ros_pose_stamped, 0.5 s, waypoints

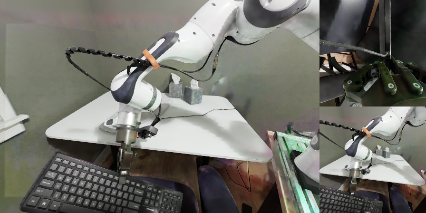R 553 371 47, -37 63 -69, -69 31 65, 19. Camera 301 544 440, 48 -77 -42, -85 -53 1
pose: {position: {x: 0.5531, y: 0.3713, z: 0.0472}, orientation: {x: 0.435, y: -0.809, z: -0.395, w: 0.016}}
gripper: {position: 0.0190}

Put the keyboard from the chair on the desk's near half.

pose: {position: {x: 0.5573, y: 0.3692, z: 0.0545}, orientation: {x: 0.431, y: -0.810, z: -0.398, w: 0.020}}
gripper: {position: 0.0003}
